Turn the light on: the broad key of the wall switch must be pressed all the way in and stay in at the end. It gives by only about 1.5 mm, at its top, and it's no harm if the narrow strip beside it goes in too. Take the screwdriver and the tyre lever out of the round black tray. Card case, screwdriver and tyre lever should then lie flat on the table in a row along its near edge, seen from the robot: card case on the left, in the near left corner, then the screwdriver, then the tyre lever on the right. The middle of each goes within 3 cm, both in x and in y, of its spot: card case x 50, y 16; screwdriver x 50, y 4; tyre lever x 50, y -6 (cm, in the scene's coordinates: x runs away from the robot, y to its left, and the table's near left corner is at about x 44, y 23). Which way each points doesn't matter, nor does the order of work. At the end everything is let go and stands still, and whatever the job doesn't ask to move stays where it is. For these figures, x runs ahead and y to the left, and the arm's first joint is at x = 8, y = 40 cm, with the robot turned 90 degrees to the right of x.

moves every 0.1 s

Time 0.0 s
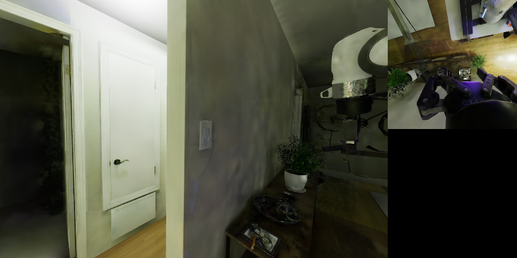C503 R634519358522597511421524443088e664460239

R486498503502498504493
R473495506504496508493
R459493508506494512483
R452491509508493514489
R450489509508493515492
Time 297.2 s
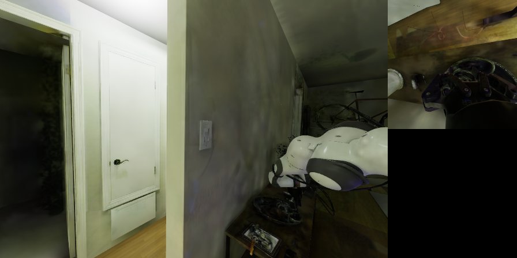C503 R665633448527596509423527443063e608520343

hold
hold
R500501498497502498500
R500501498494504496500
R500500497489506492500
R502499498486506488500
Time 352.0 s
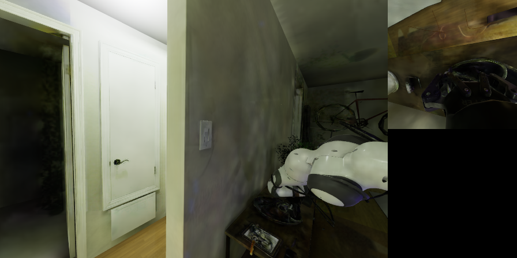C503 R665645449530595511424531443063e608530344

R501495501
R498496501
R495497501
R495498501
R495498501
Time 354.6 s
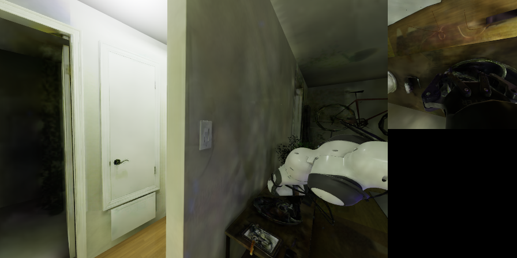C503 R665645449530595509424529442063e609530345

R502508501
R502506502
R502506502
R503506501
R503505501
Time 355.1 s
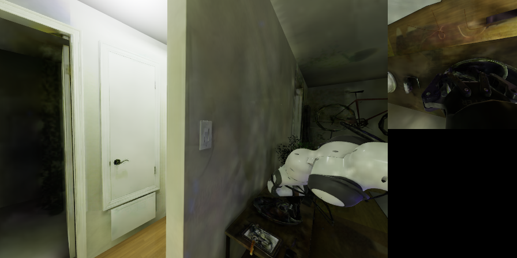C503 R665645450529595510424529442063e609531345

R503504500
R503504500
R503504500
R503504500
R503504500
R503504500
R503504500
R503504500
R503504500
R503505500
R503505500
R503505500500500500493
R503505500500500500493
R503506500500500500493
R503506499
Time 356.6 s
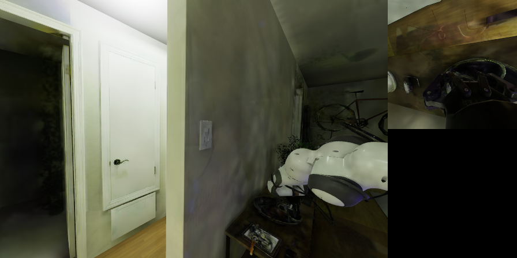C503 R665645450529595510424529442055e609531345

R503506499
R503507499
R503506499
R503507499
R503507499
R503506499
R503506499
R503506499
R503507499
R503506499
R503506499
R503507499
R503506499
R503506499
R503506499
R503506499
R503507499
R503507499
R503506499
R503506499
R503506499
R503506499
R503507499500501499494
R503507499500501499494
R503507499500501499495
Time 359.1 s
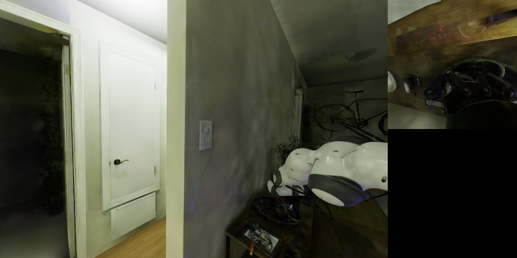C503 R665645450530595510424530442052e609531345

R503507499
R503507499
R503507499
R503507499
R503507499
R503507499
R503507499
R503507499
R503507499
R503507499
R503507499
R503507499
R503507499
R503507499
R503507499
R503507499
R503507499
R503507499
R503507499
R503507499
R503507499
R503507499
R503507499
R503507499
R503507499
R503507499
R503507499
R503507499
R503505499
R502502499
R502500499
R501498498
R501496498
R500493498
R500494498
R500494498
R500494498
R500494498
R501494498
R500494498
R500494498
R500494498
R500494498
R500494498
R500494498
R500494498
R500494498
R500493498
R500492497
R499491496
R499490496
R499490496
R499490496
R499490496
R499490496
R499490496
R499490496
R498492496
R498495497
R499497498
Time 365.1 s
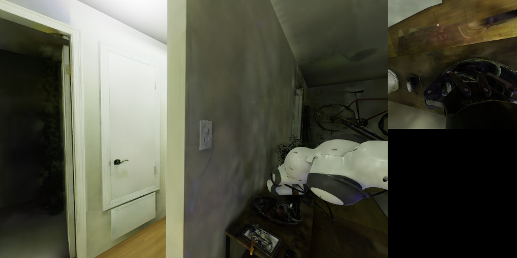C503 R665643449531595510424531442052e607529344

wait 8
R499502501
R499501501
R499496500
R499490498
R499482496
